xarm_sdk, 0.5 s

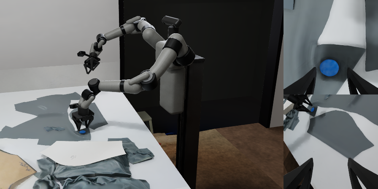R 433 -382 211, 37 72 -59, 44 -69 -57, 53. L 591 65 31, 5 -17 -98, -94 -33 0, 48. Base. Camera 894 1675 806, -35 -87 -34, -93 37 0
right.set_servo_cartesian([432.7, -382.3, 210.9, -135.7, -35.0, 3.1])
right.set_gripper_position(497)
left.set_servo_cartesian([591.3, 65.0, 30.5, 179.7, -10.0, -70.7])
left.set_gripper_position(451)
base.move(0.0, 0.0, 0.0)

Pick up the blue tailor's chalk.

right.set_servo_cartesian([432.7, -382.3, 210.9, -135.7, -35.1, 3.2])
right.set_gripper_position(500)
left.set_servo_cartesian([591.6, 65.5, 21.4, 179.7, -10.0, -70.7])
left.set_gripper_position(463)
